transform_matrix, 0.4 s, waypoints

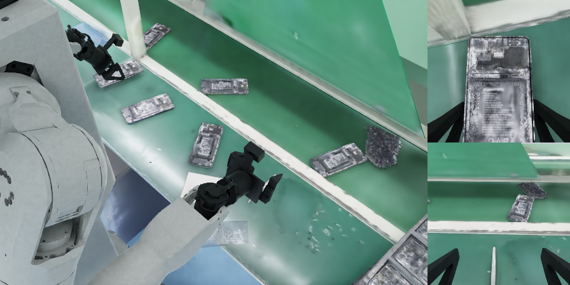R 451 -250 149, 94 0 -34, 0 -100 1, 89. L 486 430 26, 53 -15 -84, -23 -97 3, 75. Camera -64 -564 997, 45 43 -78, 69 -72 0
right matrix: 0.339 0.004 0.941 0.451 0.012 -1.000 0.000 -0.250 0.941 0.011 -0.339 0.149; gripper: 0.089
left matrix: 0.816 -0.233 0.529 0.486 -0.181 -0.972 -0.149 0.430 0.549 0.026 -0.835 0.026; gripper: 0.075

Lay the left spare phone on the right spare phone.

right matrix: 0.339 0.003 0.941 0.453 0.012 -1.000 -0.001 -0.249 0.941 0.012 -0.339 0.151
left matrix: 0.800 -0.239 0.551 0.493 -0.199 -0.971 -0.133 0.435 0.567 -0.004 -0.824 0.059; gripper: 0.054
